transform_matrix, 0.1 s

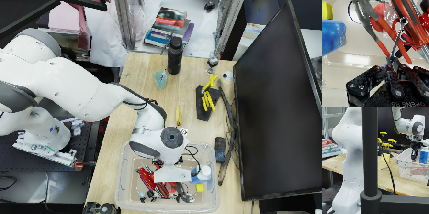R 551 -146 64, -2 1 -100, -100 -4 2, 12. Camera 530 -382 977, -1 50 -86, 100 1 0
matrix: 0.037 -0.999 -0.017 0.551 -0.999 -0.037 0.007 -0.146 -0.008 0.017 -1.000 0.064; gripper: 0.012

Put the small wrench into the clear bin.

matrix: 0.062 -0.998 0.001 0.558 -0.998 -0.062 -0.002 -0.151 0.002 0.000 -1.000 0.051; gripper: 0.000
